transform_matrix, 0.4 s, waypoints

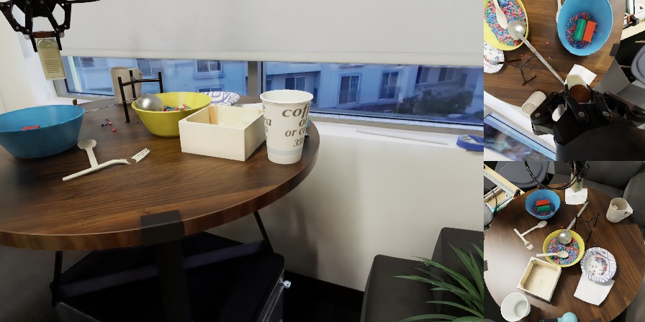R 402 379 184, 1 1 -100, -93 35 -1, 44. Camera 153 -481 245, 64 64 -42, 70 -72 -2
matrix: -0.355 -0.935 0.010 0.402 -0.935 0.355 0.006 0.379 -0.009 -0.007 -1.000 0.184; gripper: 0.044

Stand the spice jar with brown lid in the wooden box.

matrix: -0.575 -0.818 0.004 0.446 -0.818 0.575 -0.004 0.229 0.001 -0.006 -1.000 0.204; gripper: 0.003
